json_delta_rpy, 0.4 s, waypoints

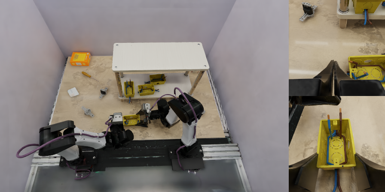R 209 -30 40, -1 98 -19, 100 1 -1, 61. L 206 85 76, 97 4 -23, 4 -100 -1, 0. Camera -166 -26 983, 50 -6 -87, -7 -100 3

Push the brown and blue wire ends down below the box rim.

{"right": {"position": {"x": 0.0, "y": 0.0, "z": 0.1}, "rotation": {"roll": 0.0, "pitch": -0.1, "yaw": 0.0}, "grip": 0.24}, "left": {"position": {"x": 8.0, "y": -18.7, "z": -0.5}, "rotation": {"roll": 0.0, "pitch": 0.1, "yaw": 0.5}}}
